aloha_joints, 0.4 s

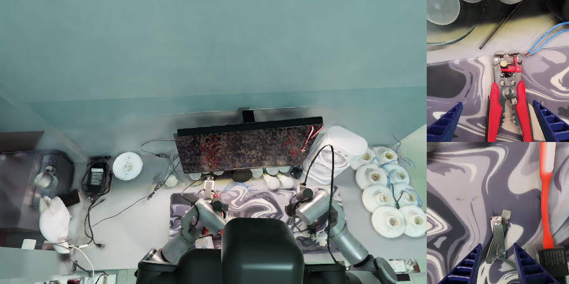R joints -9 -49 19 -122 -41 93 -45, 261 -284 43, 14 -1 -99, -13 -99 -1, 41. L joints -13 15 -35 -125 0 103 50, 303 94 66, 39 -1 -92, -4 -100 0, 89. Camera 60 54 1274, 41 2 -91, 1 -100 -2
[-0.223, 0.254, -0.615, -2.184, -0.008, 1.798, 0.874, 0.86, -0.149, -0.855, 0.331, -2.136, -0.721, 1.620, -0.781, 0.39]

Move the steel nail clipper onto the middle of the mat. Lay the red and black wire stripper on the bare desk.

[-0.264, 0.268, -0.697, -2.122, -0.001, 1.768, 0.787, 0.85, -0.160, -0.880, 0.352, -2.134, -0.732, 1.603, -0.765, 0.39]
